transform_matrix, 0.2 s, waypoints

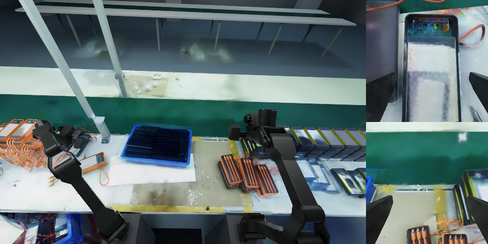R 354 -267 277, 75 2 -66, 0 -100 -2, 86. L 418 634 38, 44 -8 -89, -12 -99 3, 86. Camera -102 30 815, 68 -2 -73, 1 -100 3
right matrix: 0.659 0.005 0.752 0.354 -0.012 -1.000 0.017 -0.267 0.752 -0.020 -0.659 0.277; gripper: 0.086
left matrix: 0.890 -0.122 0.439 0.418 -0.096 -0.992 -0.080 0.634 0.445 0.029 -0.895 0.038; gripper: 0.086

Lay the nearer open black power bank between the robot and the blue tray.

left matrix: 0.892 -0.121 0.435 0.417 -0.093 -0.992 -0.087 0.635 0.442 0.037 -0.896 0.024; gripper: 0.085
